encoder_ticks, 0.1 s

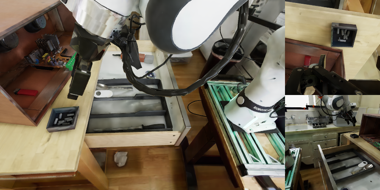R joints -7 6 18 -123 -3 158 1, 660 126 153, 48 10 -87, -20 98 0, 88. Camera 494 381 414, -3 -67 -74, -100 -2 6
1970,2112,2248,647,2016,3843,2055,88

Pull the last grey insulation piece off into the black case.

done
